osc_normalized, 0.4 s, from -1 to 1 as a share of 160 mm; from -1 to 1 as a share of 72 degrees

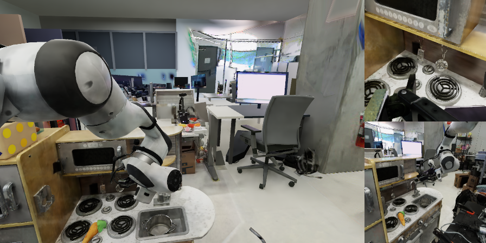R 717 -72 273, 73 57 -39, 63 -78 4, 84. Camera -30 -242 744, 96 -8 -28, -9 -100 0

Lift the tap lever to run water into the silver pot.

[-0.087, -0.469, -0.436, 0.062, 0.059, -0.215, -1.00]
